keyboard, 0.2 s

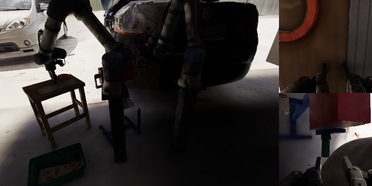R -4 459 1282, -44 86 25, -50 -47 73, 36. L -709 582 1217, -6 100 6, 68 9 -73, 26. Camera 1096, 0 49 87, 100 0 0

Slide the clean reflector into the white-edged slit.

R> x1 L> d1 s1 x1
